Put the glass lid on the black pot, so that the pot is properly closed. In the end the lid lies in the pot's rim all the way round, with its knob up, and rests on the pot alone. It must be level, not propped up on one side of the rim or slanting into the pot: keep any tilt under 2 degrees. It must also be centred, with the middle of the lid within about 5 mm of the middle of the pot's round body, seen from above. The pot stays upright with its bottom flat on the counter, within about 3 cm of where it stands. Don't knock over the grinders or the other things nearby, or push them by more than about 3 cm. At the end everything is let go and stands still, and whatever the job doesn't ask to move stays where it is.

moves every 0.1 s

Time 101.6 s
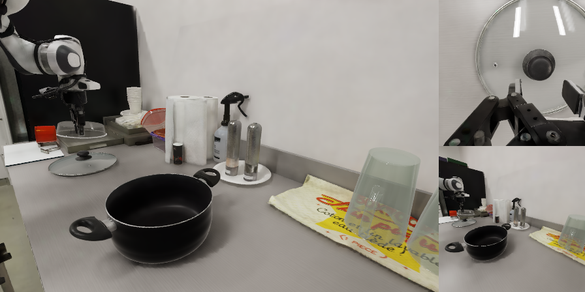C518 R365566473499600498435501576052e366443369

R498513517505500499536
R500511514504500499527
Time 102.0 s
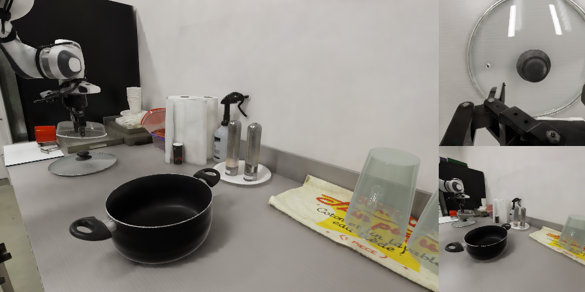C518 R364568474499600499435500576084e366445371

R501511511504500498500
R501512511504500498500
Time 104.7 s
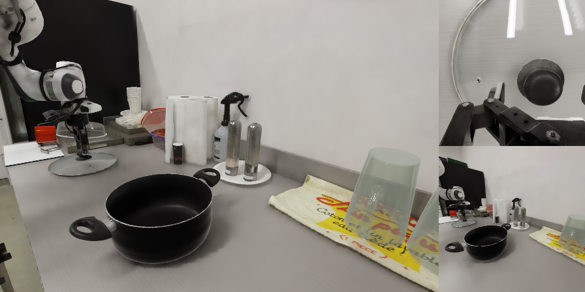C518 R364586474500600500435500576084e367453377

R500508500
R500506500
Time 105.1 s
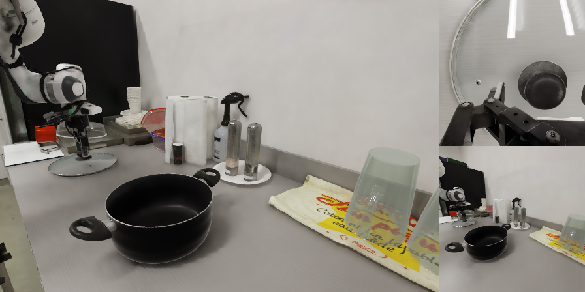C518 R364588474500600500435500576084e367454378

hold
R499500500499500500460
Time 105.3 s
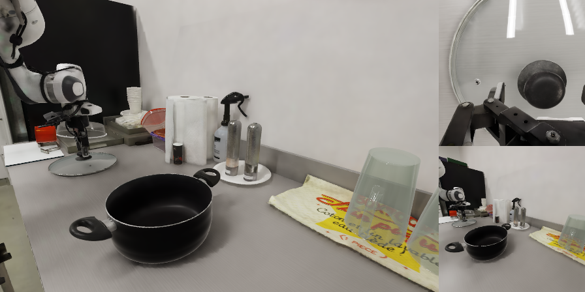C518 R365588474500600501435500576083e367454378

R499501500499500500460
R499501499499500500460
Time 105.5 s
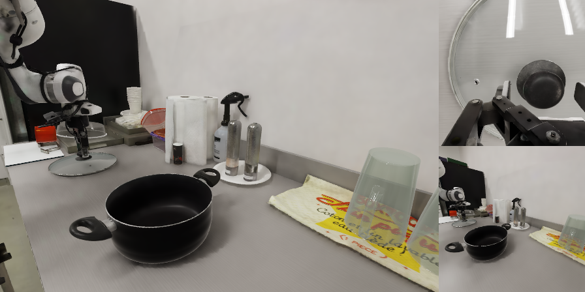C518 R364588474500600501435500576067e367454378

R500501499499500500460
R500500499499500500460
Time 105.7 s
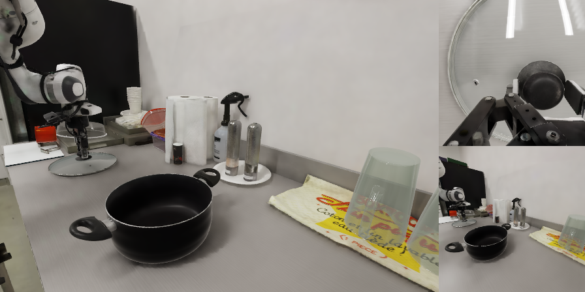C518 R364588474500600500435500576049e367455378

R501499499499500500460
R500499499499500500460
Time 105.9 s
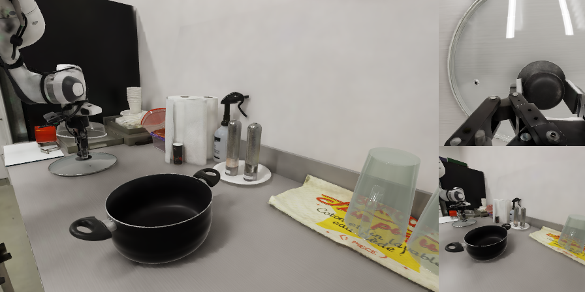C518 R364588474500600500435500576045e367455378

R500499499499500500460
R500499499499500500460
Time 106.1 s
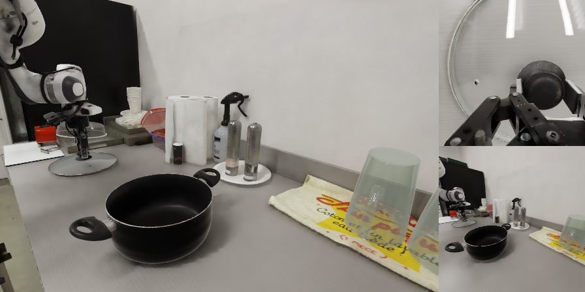C518 R364588474500600500435500576045e367455378

hold
hold
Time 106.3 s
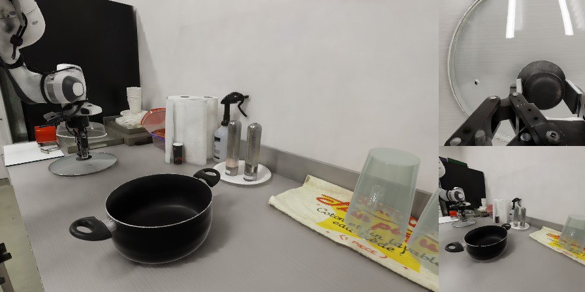C518 R364588474500600500435500576045e367455378

hold
hold
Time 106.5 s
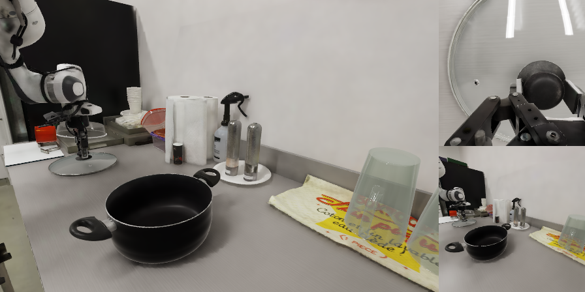C518 R364588474500600500435500576045e367455378

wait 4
R502492497
R503483495
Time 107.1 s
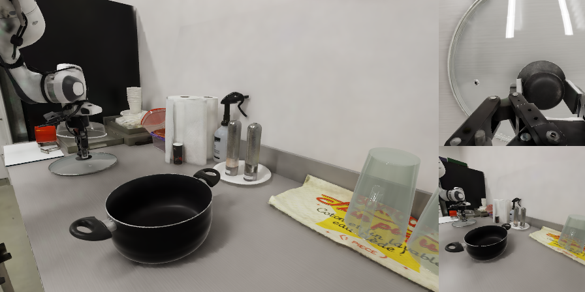C518 R364588474500600499435501576045e367455378

R507466492
R510450489
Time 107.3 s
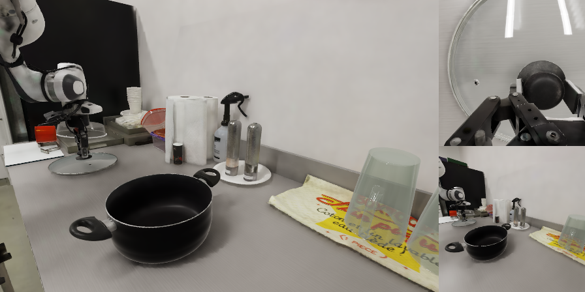C518 R365586473501600498435502576045e367454377

R512430487
R513415483503499501490
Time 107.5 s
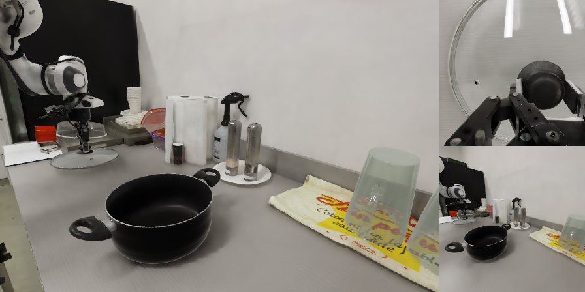C518 R368578473501600498436503577045e367450374

R508430484503498501490
R510430478503498501490
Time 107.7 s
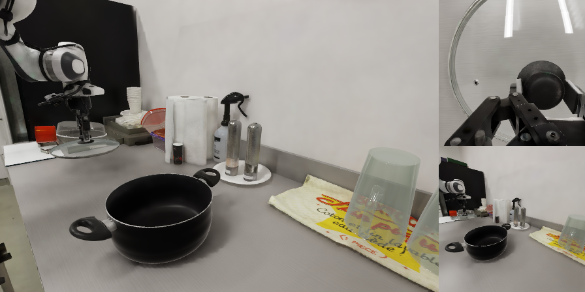C518 R371566471502600498437503577045e366443369

R512431474502498502490
R522434464502498502490
